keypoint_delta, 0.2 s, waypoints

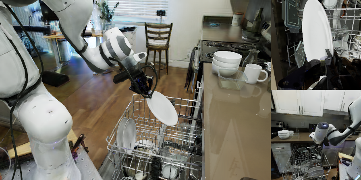R 68 443 723, 51 84 -16, -80 54 26, 7. Camera 488, 0 49 87, 100 -1 0

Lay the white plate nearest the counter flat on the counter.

R535494484549442484569446479
